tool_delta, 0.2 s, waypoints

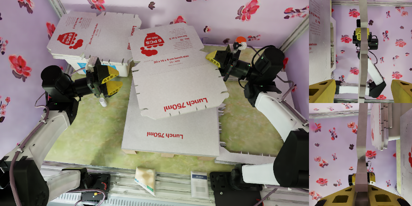R 181 508 403, -91 1 42, 0 100 -3, 8. L -131 509 324, 96 0 27, -1 -100 2, 59. Camera 803, -1 91 41, 100 2 0

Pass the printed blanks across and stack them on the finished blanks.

R500500500500500500492 L501502520500499500499
